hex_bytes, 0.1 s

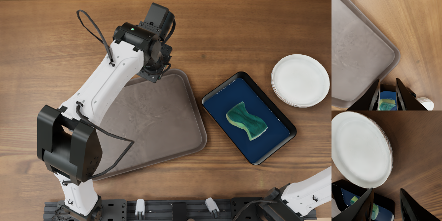R 496 777 284, -26 93 25, 63 35 -69, 35. L -32 730 362, 13 96 24, 45 -27 85, 22. Camera 890, -1 95 30, 100 1 0

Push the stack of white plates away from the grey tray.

7FA8058058008008009E2800800800800800800C2A
